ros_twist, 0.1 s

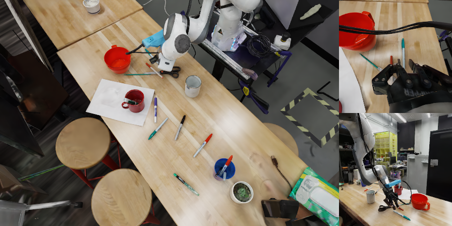R 415 -112 46, -4 -58 -81, -100 7 0, 35. Camera 886 531 962, -30 -34 -89, -75 66 0

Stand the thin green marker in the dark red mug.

twist: {linear: {x: -0.013, y: -0.028, z: -0.059}, angular: {x: 0.00, y: 0.00, z: 0.00}}
gripper: {position: 0.039}
